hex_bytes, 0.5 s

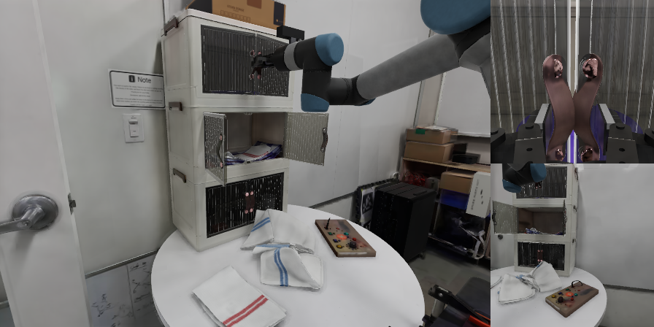R 49 -142 882, -58 0 82, 82 0 58, 33. Camera 538, 0 23 97, 100 -1 0

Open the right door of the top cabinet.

7FF80673880D8087FC645
